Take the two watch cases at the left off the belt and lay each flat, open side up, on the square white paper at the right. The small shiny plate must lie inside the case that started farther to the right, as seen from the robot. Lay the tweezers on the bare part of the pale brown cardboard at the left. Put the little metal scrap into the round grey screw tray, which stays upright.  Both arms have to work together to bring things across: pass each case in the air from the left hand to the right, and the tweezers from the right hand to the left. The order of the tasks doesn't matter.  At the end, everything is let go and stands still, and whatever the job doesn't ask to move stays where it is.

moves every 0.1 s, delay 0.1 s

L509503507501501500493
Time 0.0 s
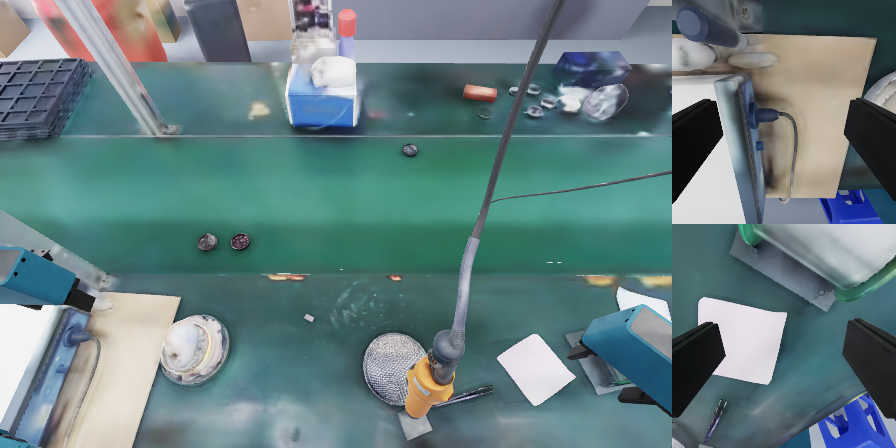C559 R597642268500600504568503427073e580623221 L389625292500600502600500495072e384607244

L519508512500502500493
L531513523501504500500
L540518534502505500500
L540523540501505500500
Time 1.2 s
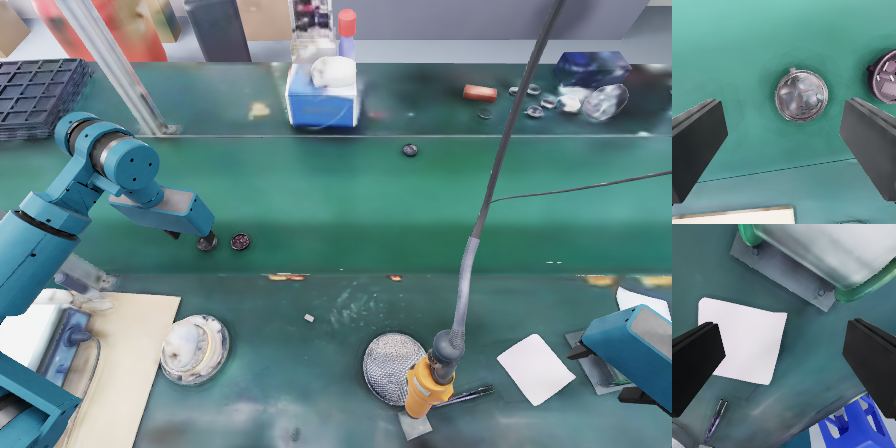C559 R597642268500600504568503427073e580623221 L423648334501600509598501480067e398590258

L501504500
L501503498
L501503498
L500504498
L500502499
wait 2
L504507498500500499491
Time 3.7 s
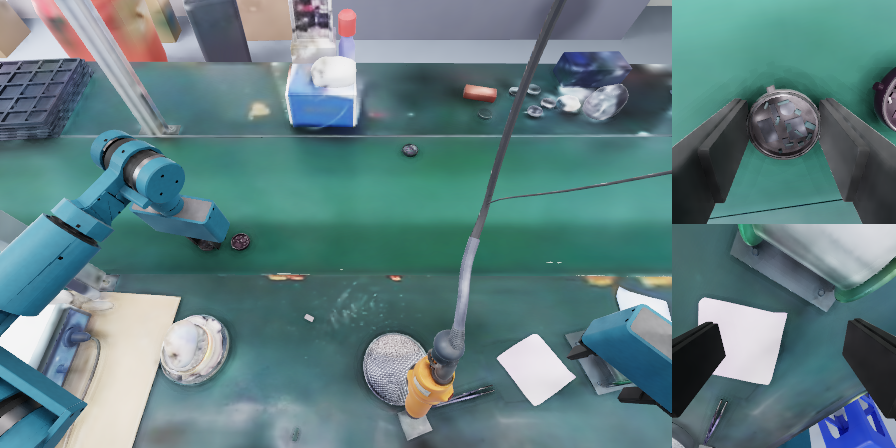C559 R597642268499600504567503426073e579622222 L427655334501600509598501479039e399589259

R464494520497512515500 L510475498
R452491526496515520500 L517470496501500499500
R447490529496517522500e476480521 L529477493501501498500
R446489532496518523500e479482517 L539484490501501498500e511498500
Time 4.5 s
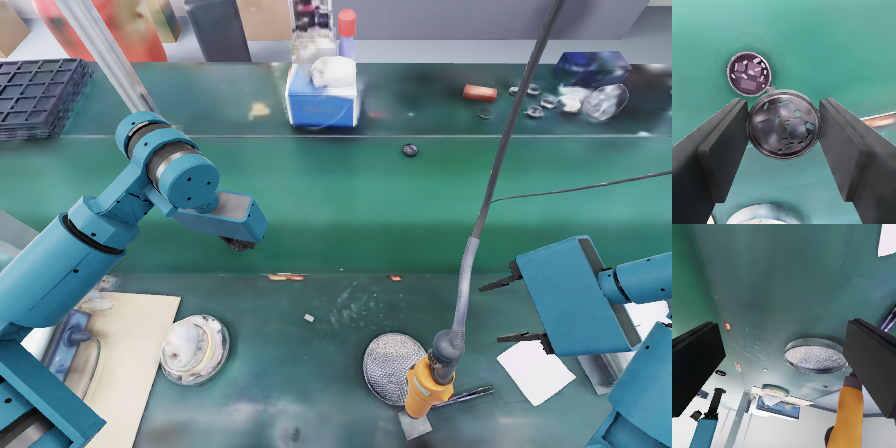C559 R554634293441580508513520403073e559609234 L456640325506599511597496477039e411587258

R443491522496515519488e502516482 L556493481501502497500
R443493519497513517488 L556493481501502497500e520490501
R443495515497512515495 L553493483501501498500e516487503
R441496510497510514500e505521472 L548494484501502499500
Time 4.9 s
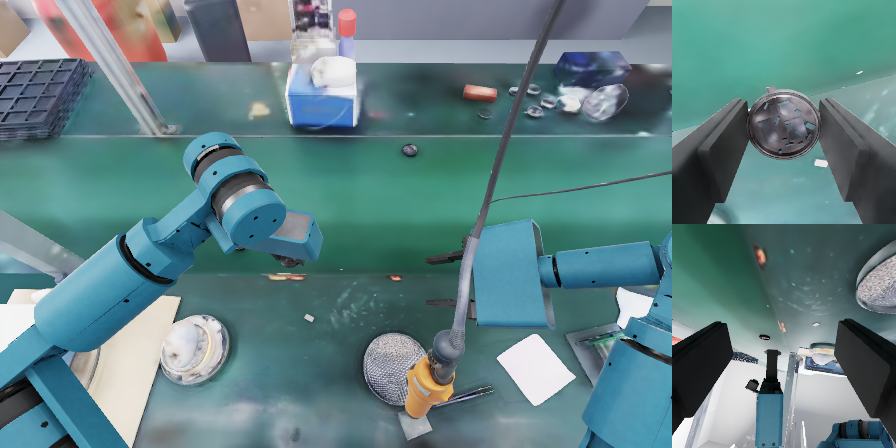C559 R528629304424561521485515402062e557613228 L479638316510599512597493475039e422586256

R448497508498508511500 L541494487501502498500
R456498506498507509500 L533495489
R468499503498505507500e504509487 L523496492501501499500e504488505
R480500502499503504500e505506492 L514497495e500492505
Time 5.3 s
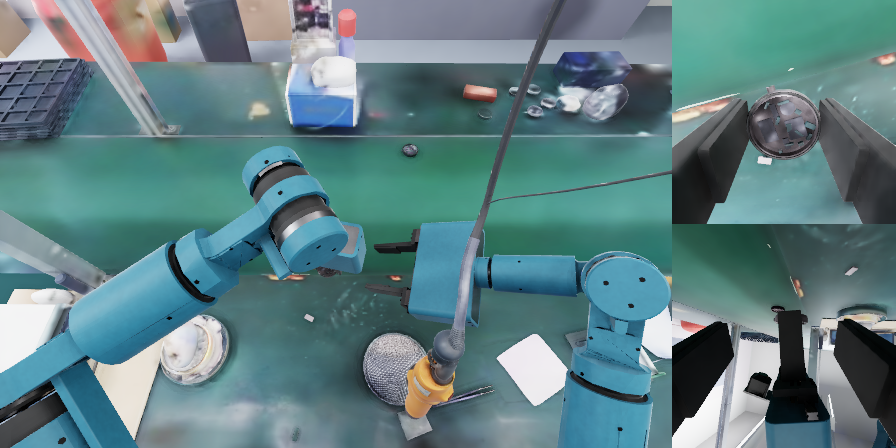C559 R510627307418550528473510404062e557618220 L494636311513598512596491473039e429582256

R491501501 L505499498
hold
hold
hold
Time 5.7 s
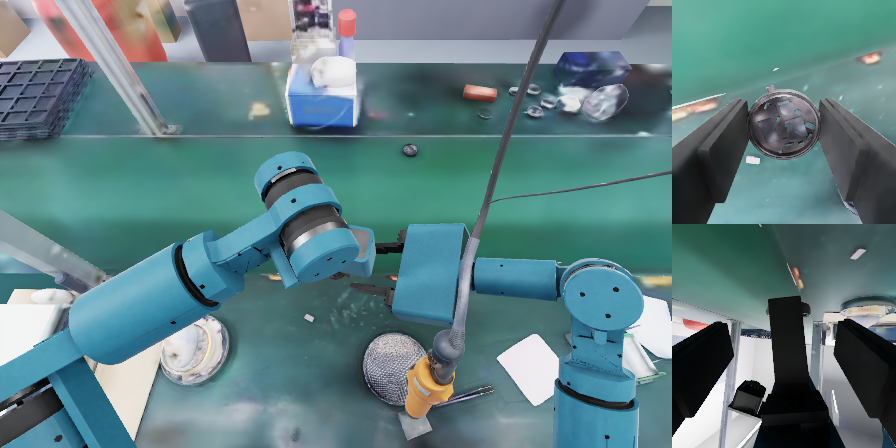C559 R506627307418549529472509405062e558620218 L496635311513598513596491473039e429580257

hold
R494504501500500500494
R488509501500500500494
R485511501e509504497
R483512502e513505499
R485512503
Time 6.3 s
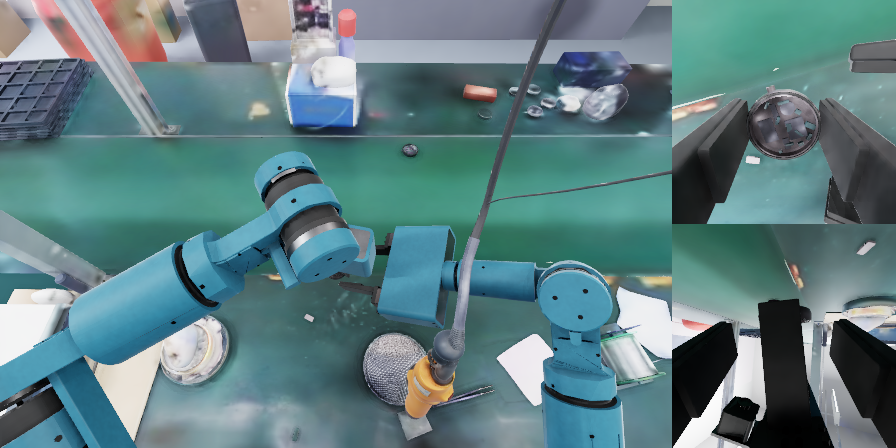C559 R501631309418548529471509405057e559620217 L496635311513598513596491473039e429580257

R487509503
R489506503e511501503
R490506503e517502504
R496505502500499499475
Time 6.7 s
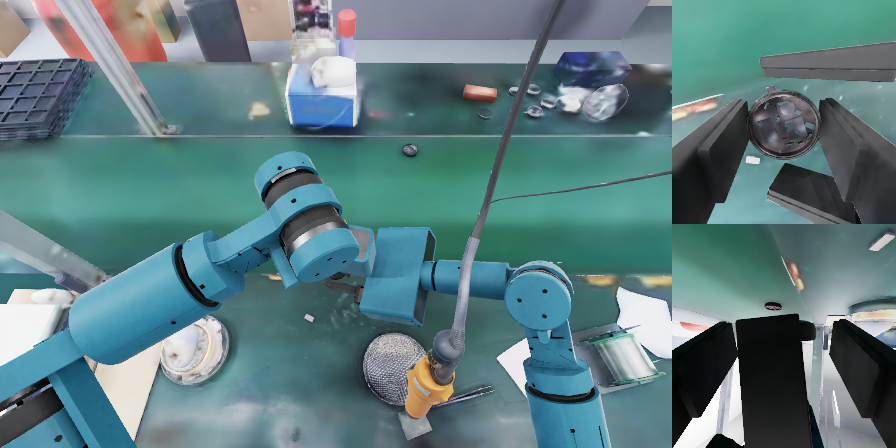C559 R495634310417548529471509405057e561621217 L496635311513598513596491473039e429580257

R501502500500500500475
R501500500500500500487
R500500500500500500493
R500500500500500500493
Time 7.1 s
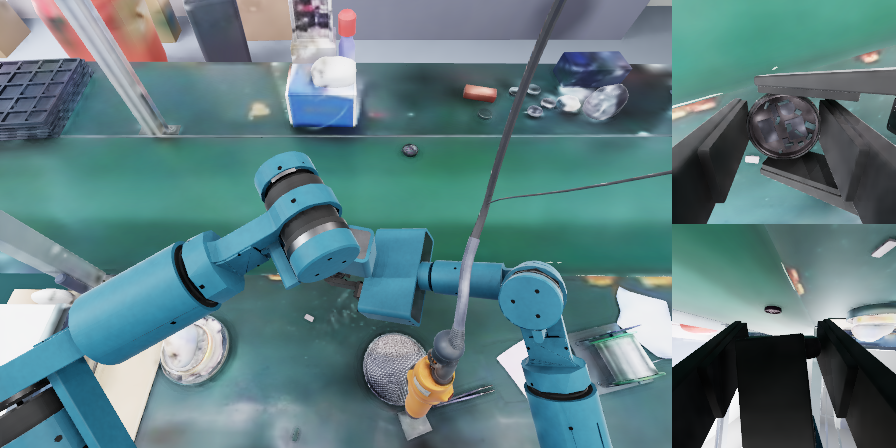C559 R494635310417549529472508404040e563621218 L496635310513598513596491473039e429580257

R500500500500500500493
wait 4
L501500500500500500514
L500500501500500500514
L500500500500500500506
hold
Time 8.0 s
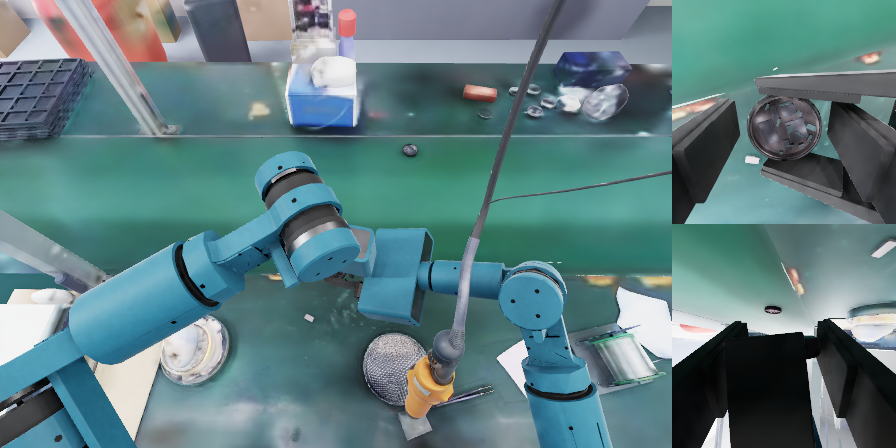C559 R494635310417549529472508404040e563621218 L496635310513598513596491473052e429580257

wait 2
L499492500
L498484499
Re517502503 L498481500
Re522503504 L497481500
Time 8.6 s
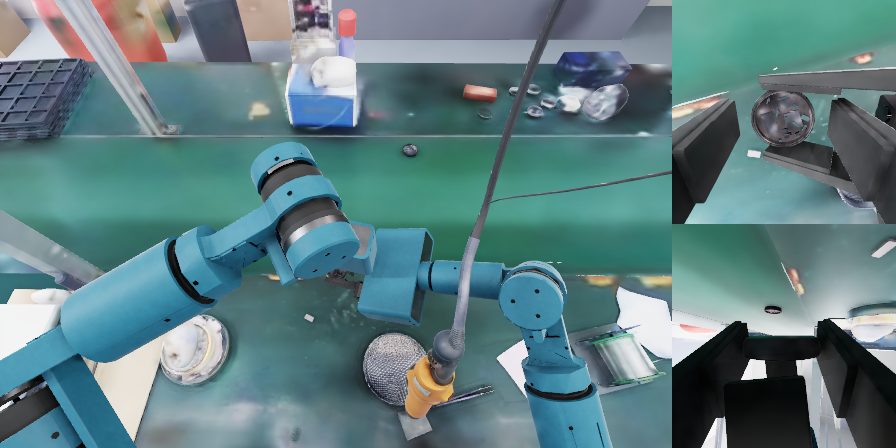C559 R494635310417548529472508404040e564622217 L496631310513598513596491472052e428578258

R511502497500502500490 L495485501e489489509
R520499496499504502490 L493489502e487489510
R535498493498508503490e534515482 L491501496499502501485
R548497491498511504490e542519473 L492512490498504502485
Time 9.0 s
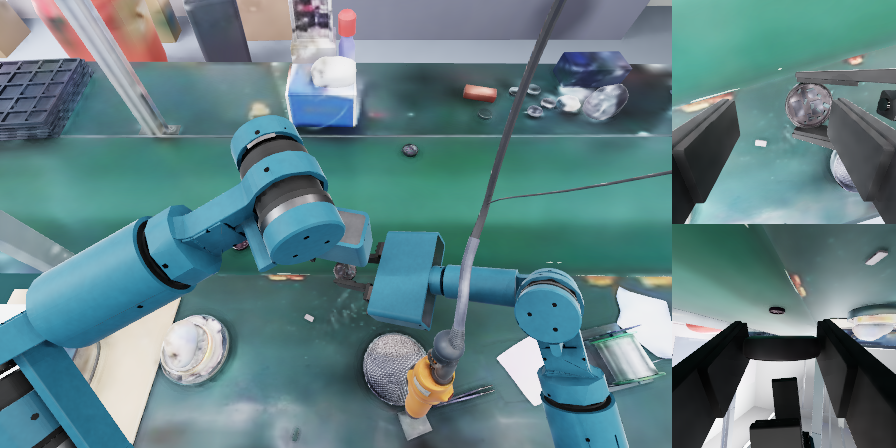C559 R501635309418547533467508406039e570624214 L494625310513598513596491472048e425575260

R555500487499512504490 L488523481497507505493
R558497487499514505490 L484533474495509507500
R557499482498518505490 L483538471494509507500
R557499481498522505490 L482539471494510507500
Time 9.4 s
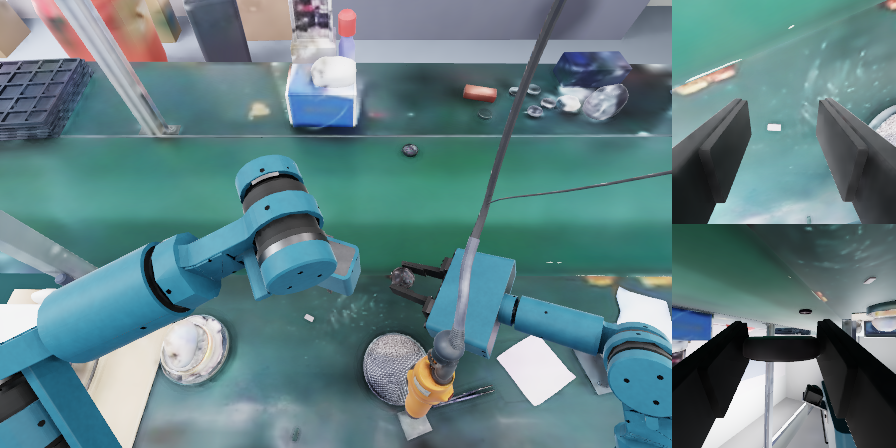C559 R527634305425543550446504416039e581632199 L488636302506600507592497462038e422581259

R548501478499525503490 L487537479496507505500
R540502477499528502490e486505433 L492534487497504503500e501523486
R533503475499528502490e476499433 L496525493498502501500e504519487
R529501475499527501490 L500517496
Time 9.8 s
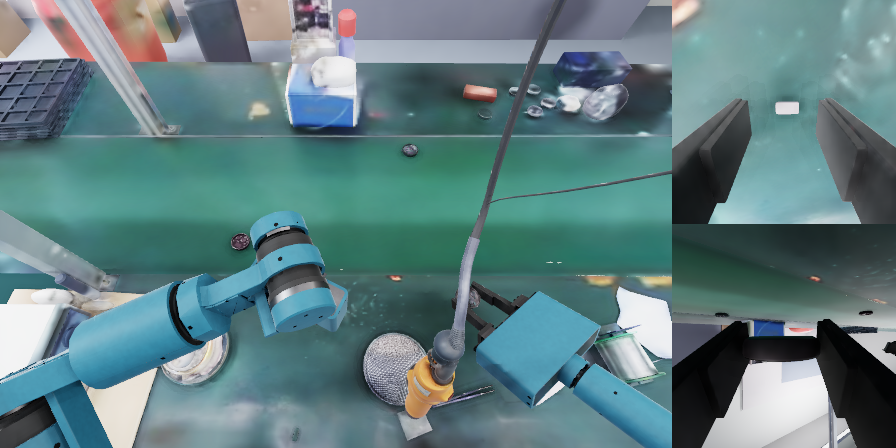C559 R553636297453543577415501447039e574635173 L482651294499600501588501453038e421589255

R525500477500527502490 L500508498
R524497480501528502490e463481451 L500502500
R524498481501527502490e493487455
R523496483502525502490 Le504505495
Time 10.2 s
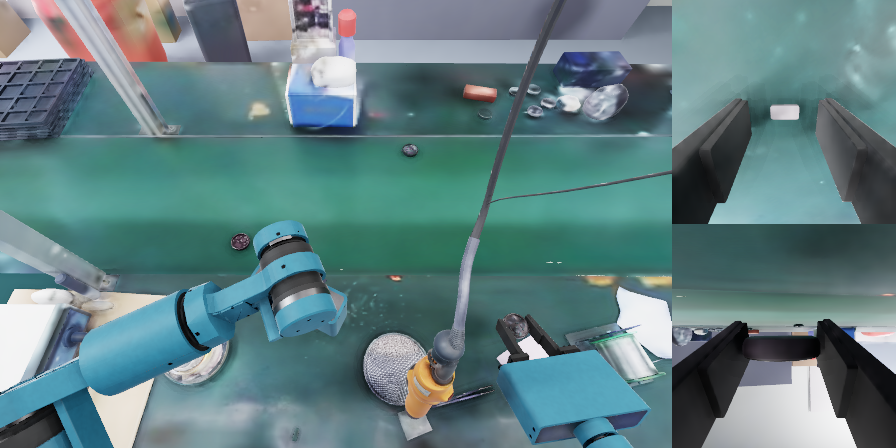C559 R574639285499546589400501499039e556628150 L482654294500600500589500454038e421592253

R519500485500521501490 Le504505495
R511503490500516502490e509499490
R504511495498509503490e513504499
R498519500496503504490
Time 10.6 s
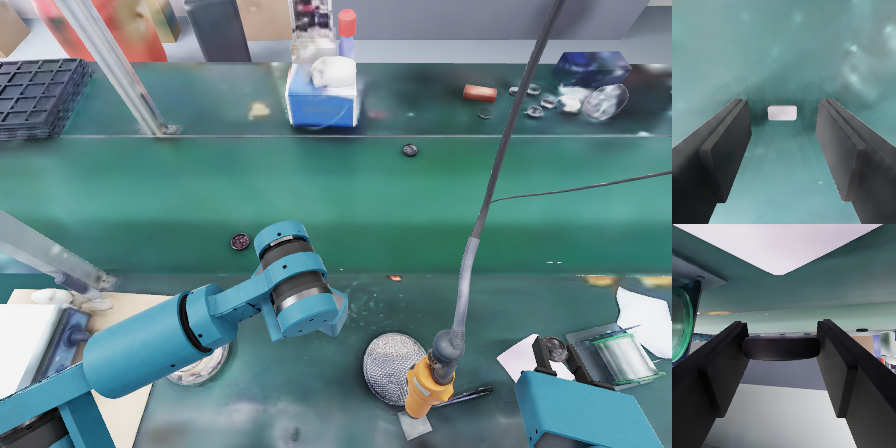C559 R584643278524550583404502527039e555626143 L483654293500600500588500453038e422593252

R494515503497500504490
R490510506498498504490e528510506
R488501508501497503490e528509504
R487495508503496501490
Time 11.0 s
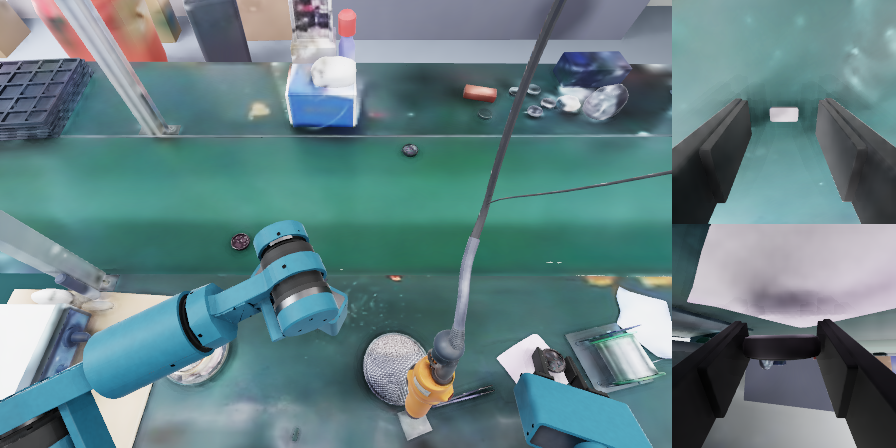C559 R588651276528558577405503532039e559628145 L483654294500600500589500453038e422593252

R485494507503496502490
R485495506503496503490
R485495507503496503490
R486494507503496503490
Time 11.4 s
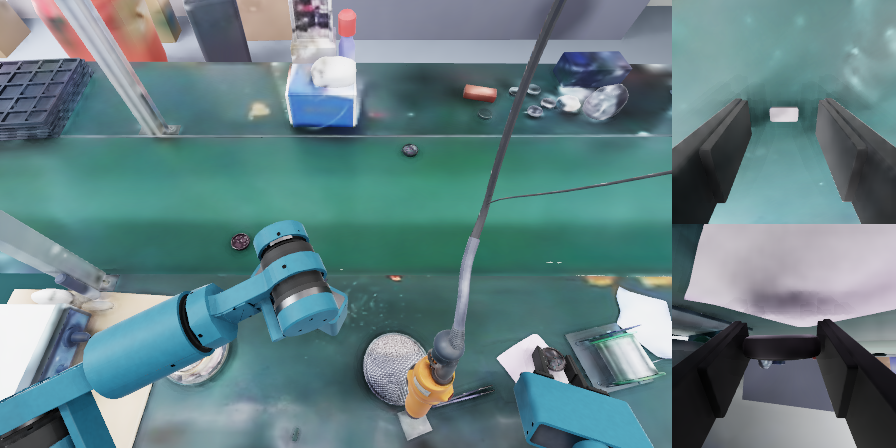C559 R587651277527557577405503531039e561629145 L483654294500600500588500453038e422593252

R492496504502498501490
R495498502
R496499501
R498500501
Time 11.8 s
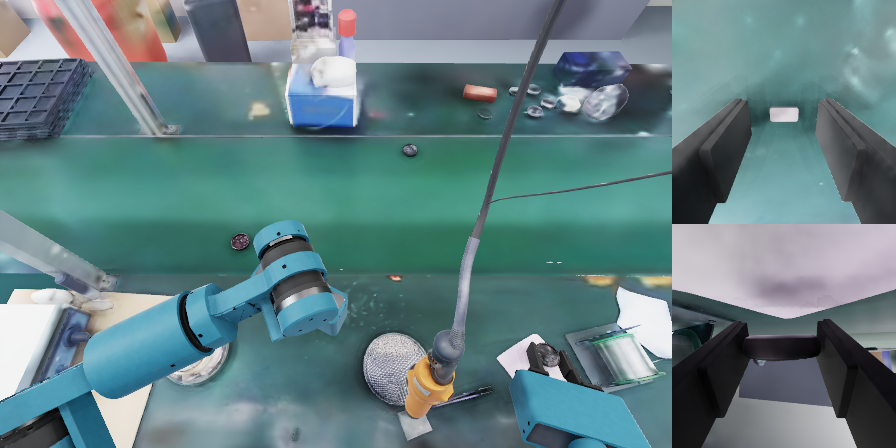C559 R585650278525556579404501529039e562629145 L483654294500600500588500453038e422593252

hold
hold
hold
L500501499500501500490
L500502499500501500490
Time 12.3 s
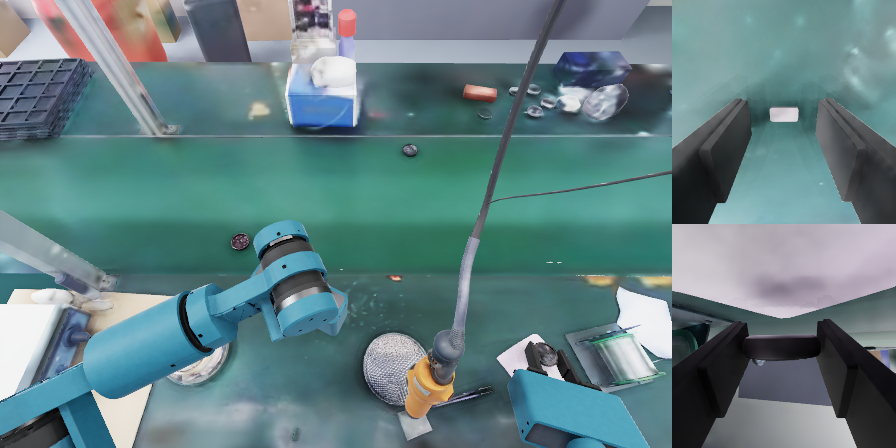C559 R585650278524556579404501529039e562629145 L483654294500600500588500453036e422593252

L500502500500500500495
L500502500
hold
L500502499
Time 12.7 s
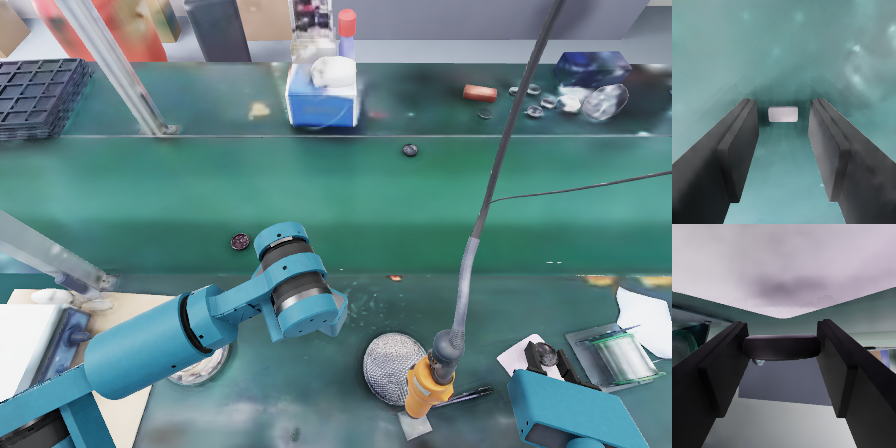C559 R585650278524556579404501529039e562629145 L483655293500600500588500453029e422593252

L500502499
L500502500
L500502500
L500502500
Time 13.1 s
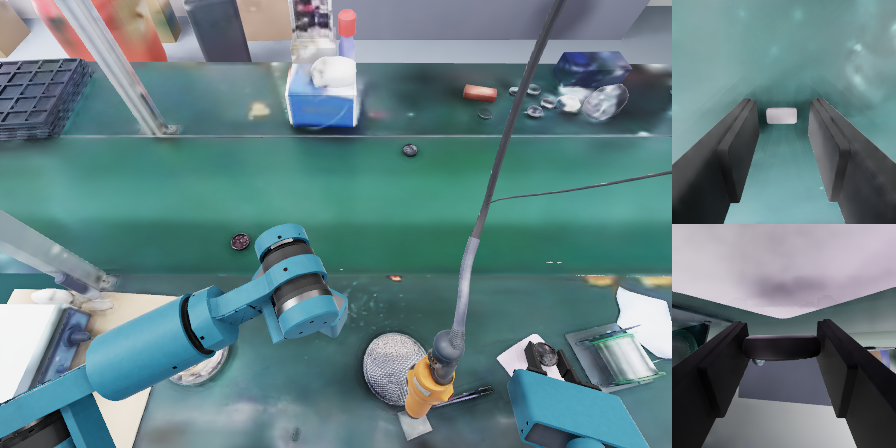C559 R585650278524556579404501529039e562629145 L483656293500600500588500453029e422593252

L500503500
L500500500
L500500500
L500501500
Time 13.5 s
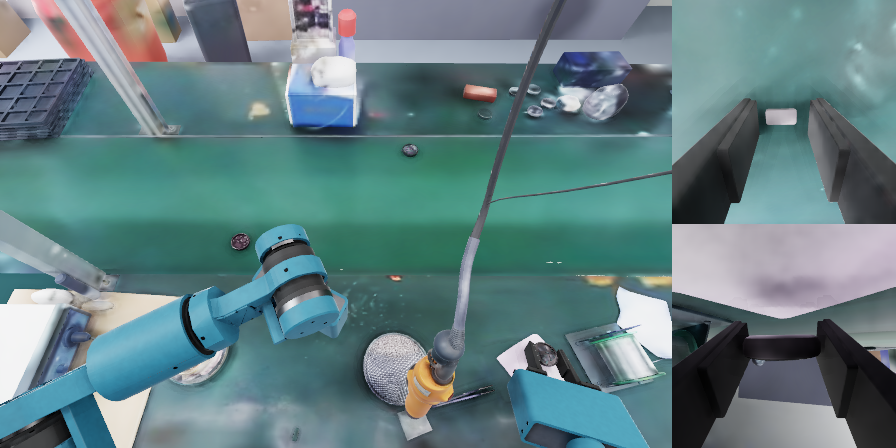C559 R585650278524556579404501529039e562629145 L483656293500600500588500452029e422594252

L499499499
L499498499
hold
L500501500500500500484
L500501500500500500484
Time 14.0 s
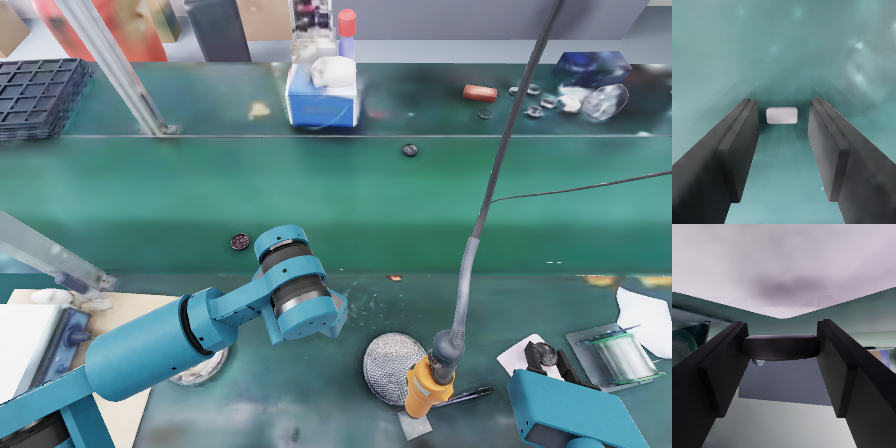C559 R585650278524556579404501529039e562629145 L483656293500600500588500453024e422594252

L500501500500500500493
hold
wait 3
R500501501
R499502502e523506503
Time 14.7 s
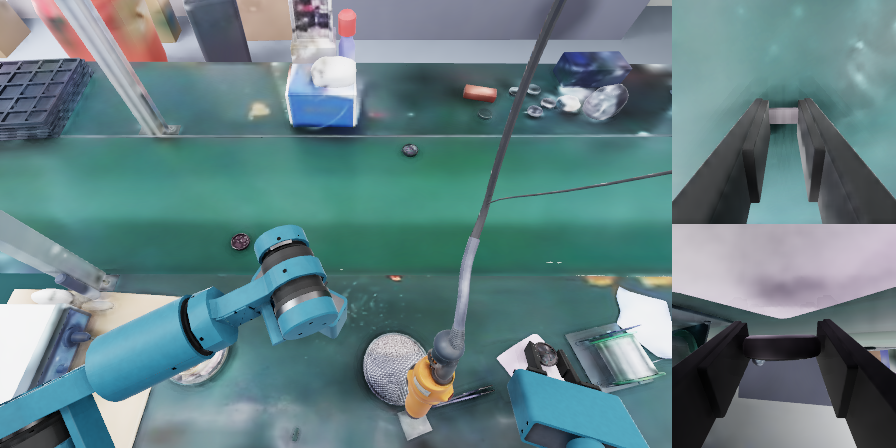C559 R584650278524556579404501529039e564629145 L483656293500600500588500453016e422594252

R500502502e530507504
R501501502
R500501501
R500502501e523504504
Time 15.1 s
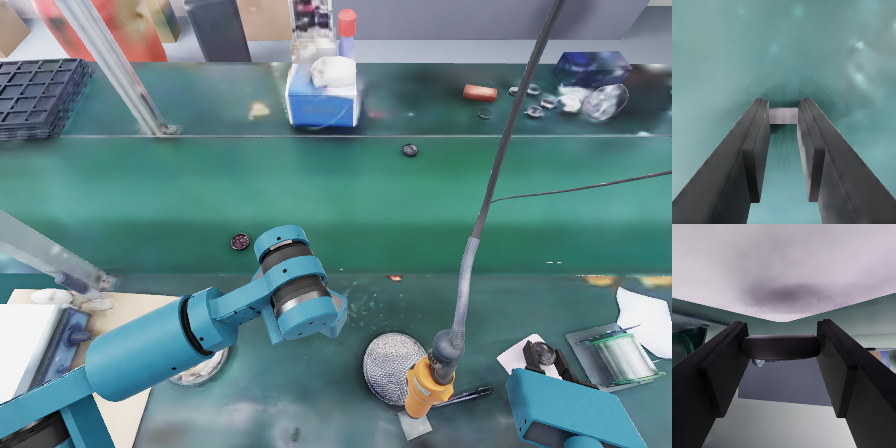C559 R584651279524556579404501529039e571631146 L483656293500600500588500453016e422594252

R500502502e530505506
R500501503
R500502501
R499502501e516502504
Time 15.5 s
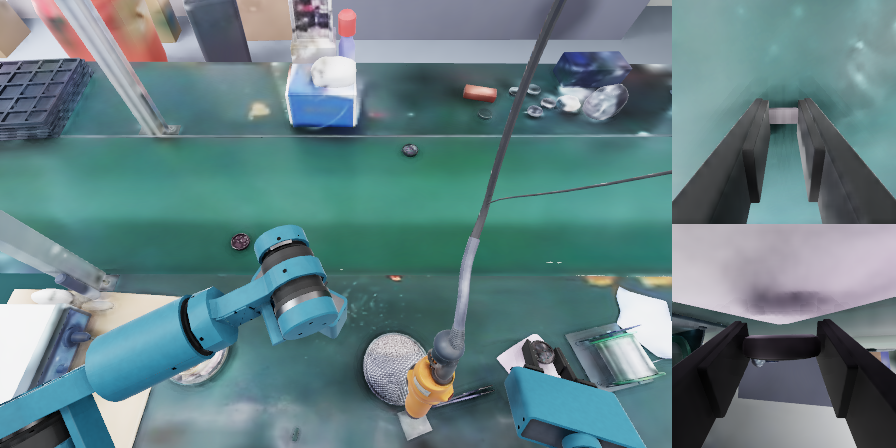C559 R584651279524556579404501529039e578632148 L483656293500600500588500453016e422594252

R500502502e520503506
R501501502
R500502500
R500502500
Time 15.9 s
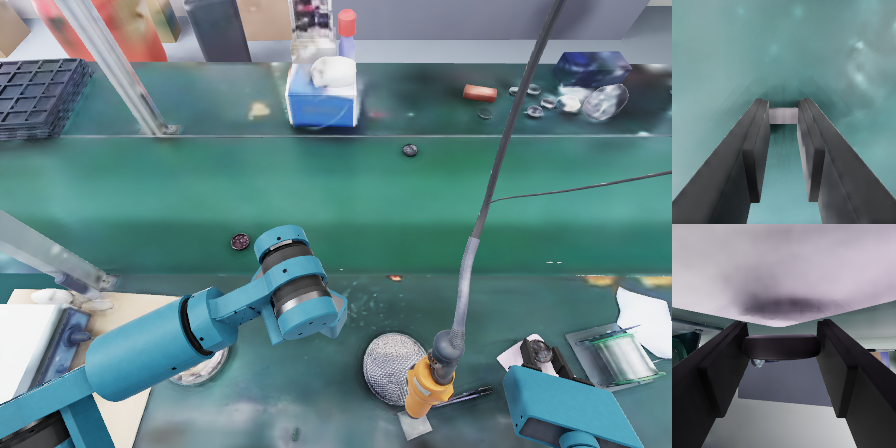C559 R584652280524556579404501529039e583633149 L483656293500600500588500453016e422594252

R500503500e513501503
R500503500e515501503
hold
R501502500
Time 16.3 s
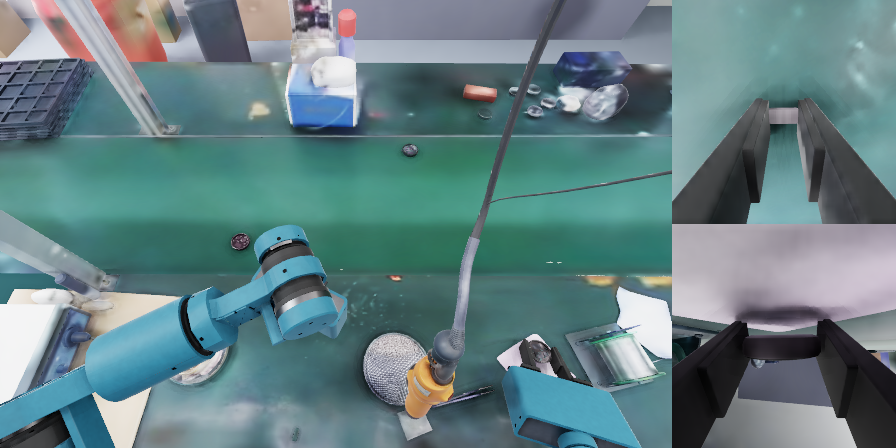C559 R584653280524556579404501529039e586633149 L483656293500600500588500453016e422594252

R500503500
R500502500
R500500500
hold
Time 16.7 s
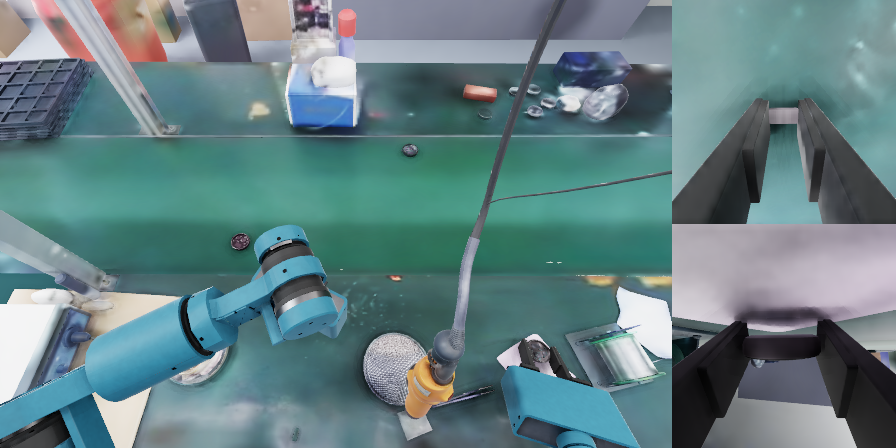C559 R584653280524555580404501529039e586633149 L483656293500600500588500453016e422594252

hold
hold
R500500500500500500514
R500500500500500500510
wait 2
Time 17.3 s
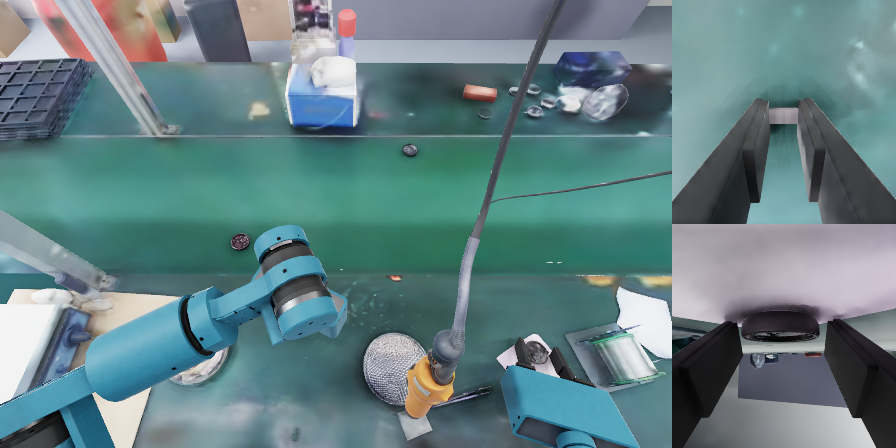C559 R584653280524555580404500529050e586633149 L483656293500600500588500453016e422594252

hold
hold
R498489500 L500490500
R496478501500499500500 L499479501
R488472505501492500500 L493476507501499500500
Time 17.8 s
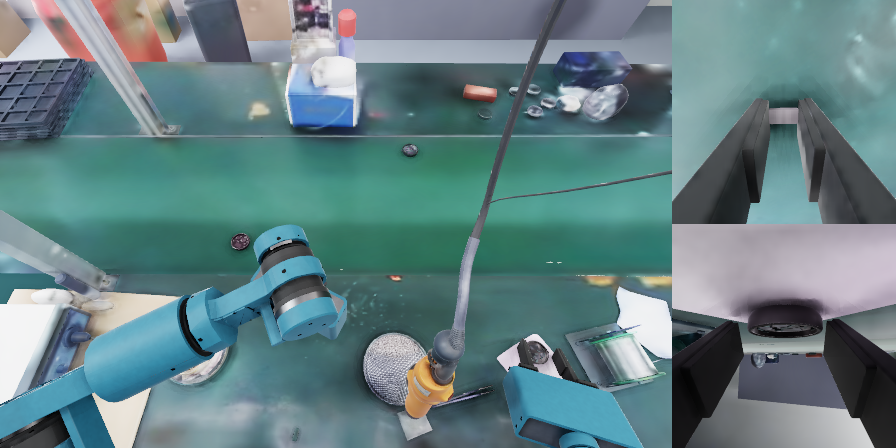C559 R584651279524556579404501529049e587633151 L482654293499600500588500453016e421593252

R481469509502486500500 L487475513
R474477514502479500500 L475485523502497499500
R469486519502474499500 L464494533504495498500
R468489519502472499500 L457498537504495498500
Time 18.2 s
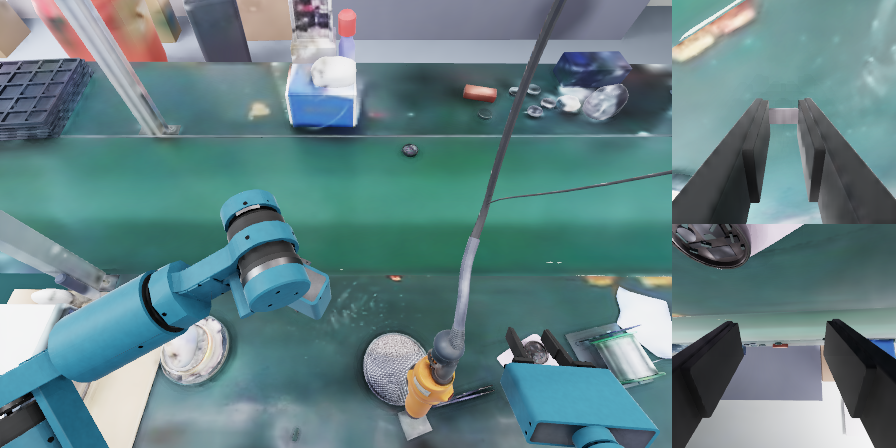C559 R573641284502555584400500503049e596634158 L474646300501600502590500456016e416590256

R468488520503470499500 L455500539504495499500
R469489520503470499500 L455500539504495499500
R469488519503471499500e550481548 L455499539504495499500
R465487520503471499500e541477554 L460499534504495499500
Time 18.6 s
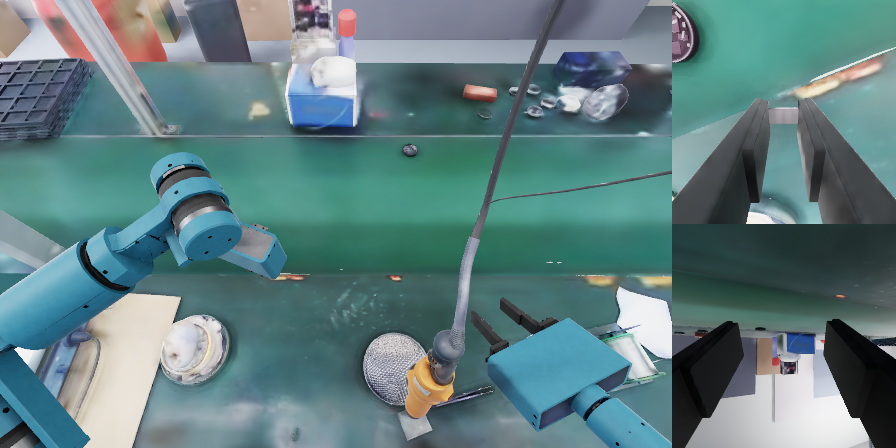C559 R557635293464551578410502457049e621629176 L456645317503600509593501462016e403589259

R462487520503471499500 L467499528503496499500
R457488521503472499512 L477500520502498499500
R449488519503472499512 L484500513501498500500
R446491516502476499500e487477563 L492500506
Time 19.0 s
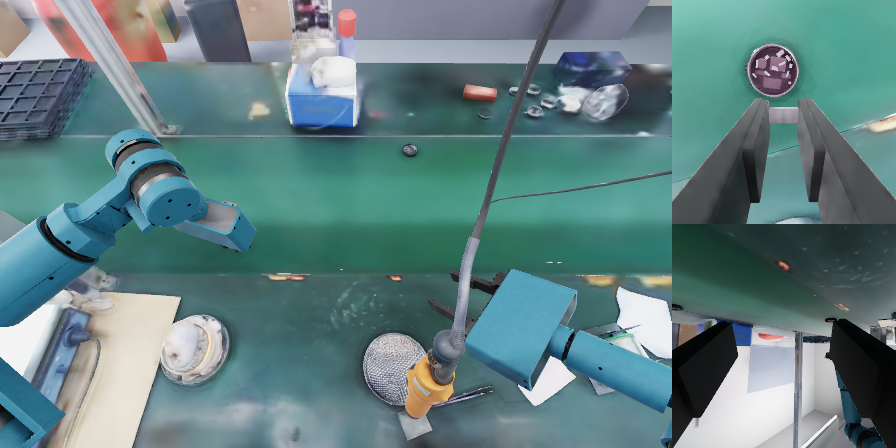C559 R537631300433549556438505422059e634617202 L443645328504599513594501467016e395586261

R443489516503479499500e469485557 L498499502
R446490512502483500500
R454493510501486500500
R467494507501490500500
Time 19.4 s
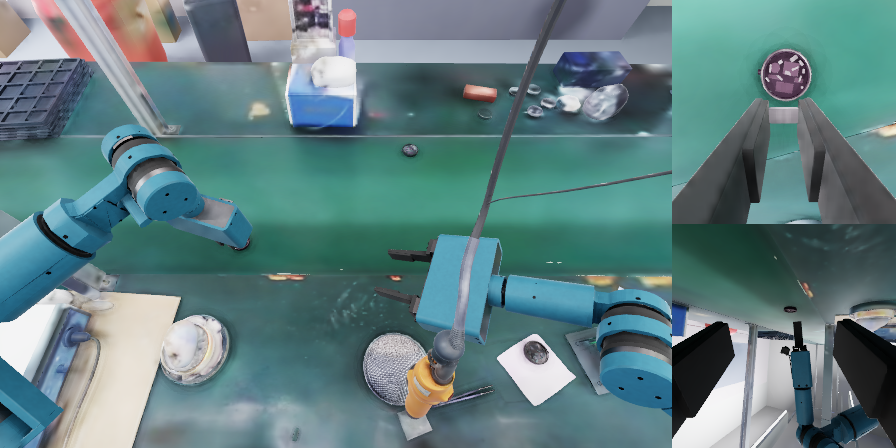C559 R512628306419548533467508406061e625609226 L442645329503599513595501468016e395586261

R479496504501494500500
R489497501e489501505
R498499501e495503500
hold
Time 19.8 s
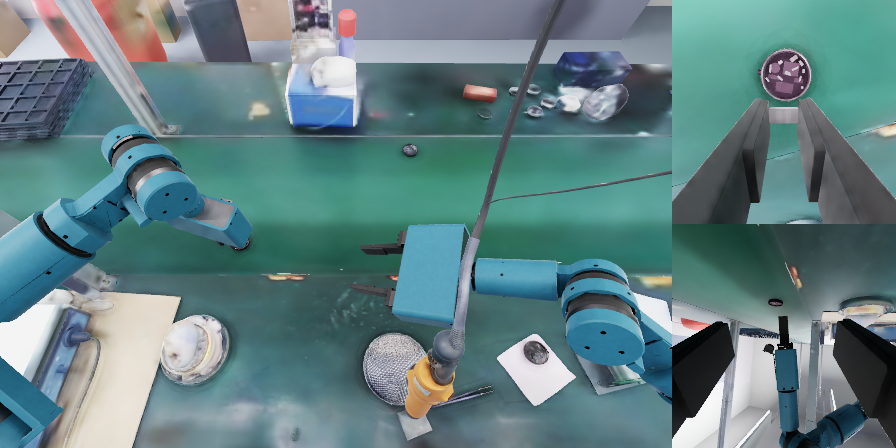C559 R506627307417548528472509404061e619607232 L442645329503599513595501468016e395586261

hold
hold
L502507505
L504513510
L504513508
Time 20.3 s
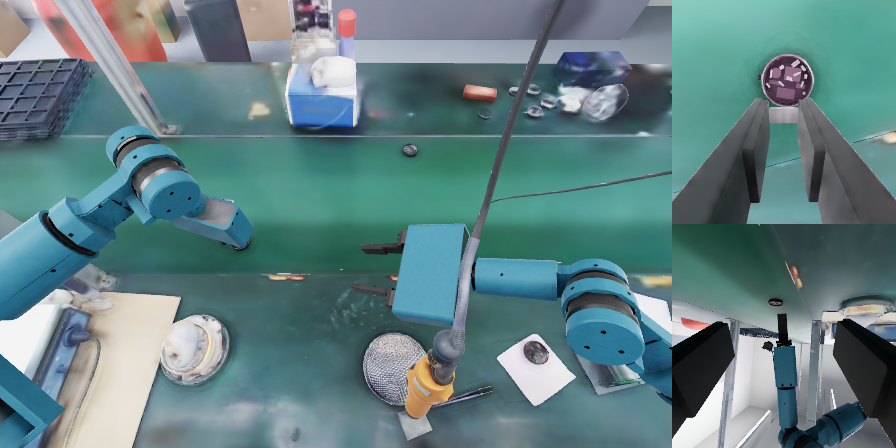C559 R506627307417548529472509404061e619607232 L443648331504599513595501468016e396585262

L502513505
L501511502
L501509500
L501505500
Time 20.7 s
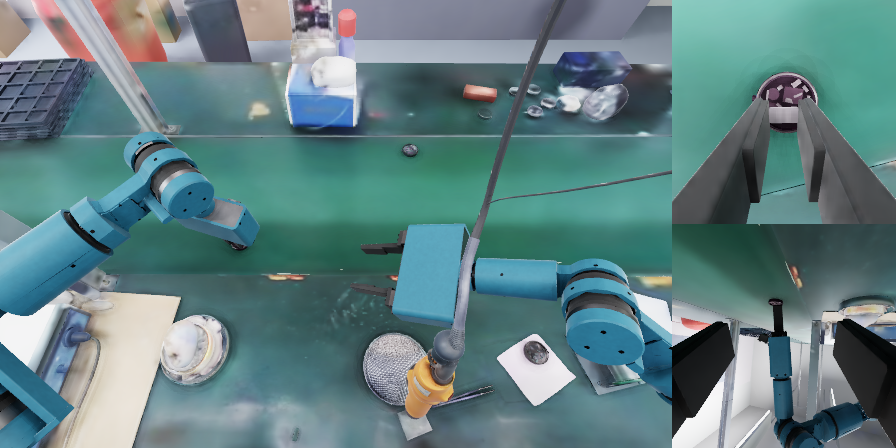C559 R506627307417548529472509404061e619607232 L444652333504599513595501468016e398584262

hold
hold
hold
L500500500500500500540
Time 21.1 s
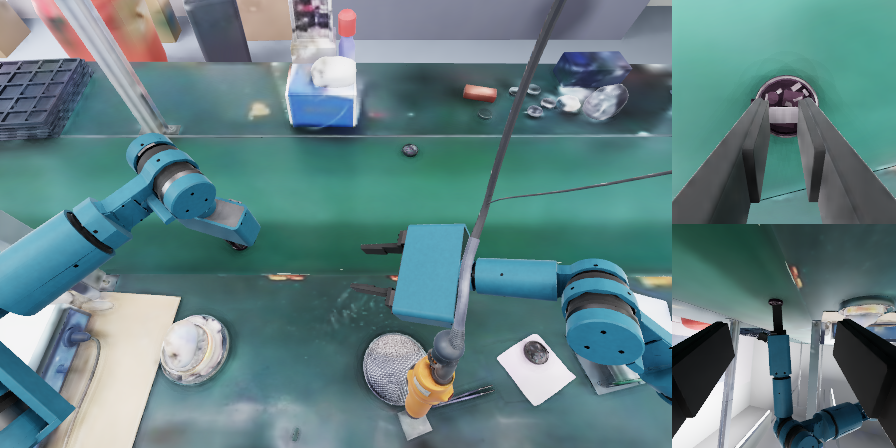C559 R506627307417548529472509404061e619607232 L444652334504599513595501468016e399584262

L499500500500500500540
L500500500500500500530
L500500500500500500514
hold
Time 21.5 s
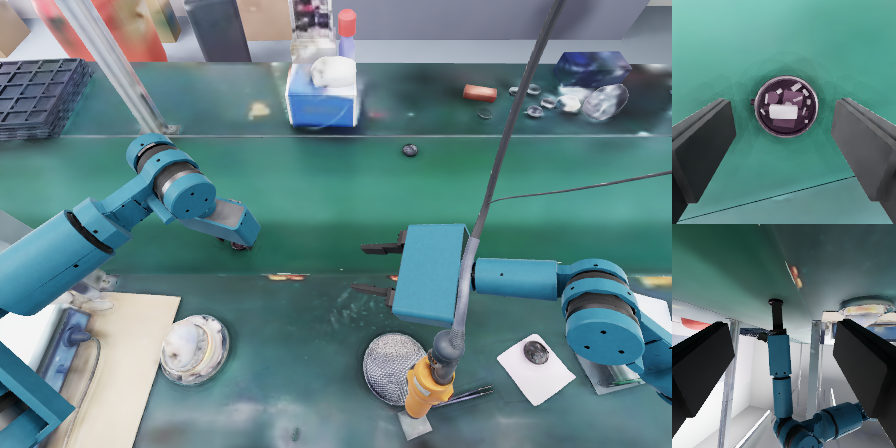C559 R506627307417548528472509404061e619607232 L444652334504599513595501468057e399584262

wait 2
L501503502
L502506505
L502506505
L502506504
